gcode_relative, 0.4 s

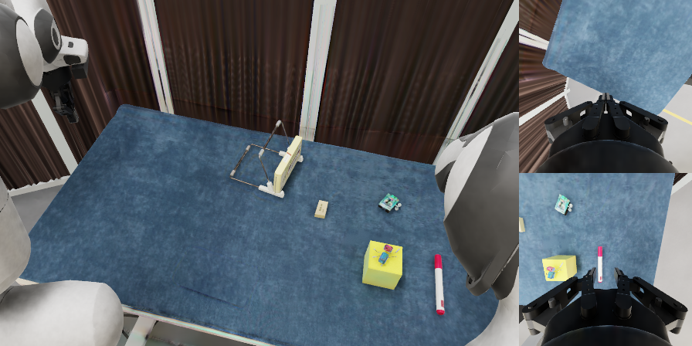R 445 -389 148, 2 3 -100, 5 -100 -3, 38. L 513 560 204, 0 1 -100, -88 -48 -1, 1. Camera -99 -95 872, 63 18 -75, 28 -96 0

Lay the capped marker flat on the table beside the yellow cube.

T1 G91 G1 X-0.3 Y0.5 Z-0.3 A-0.1 B0.2 C-0.1 S38.4
T2 G91 G1 X0.0 Y0.0 Z0.0 A0.0 B0.0 C0.0 S0.0
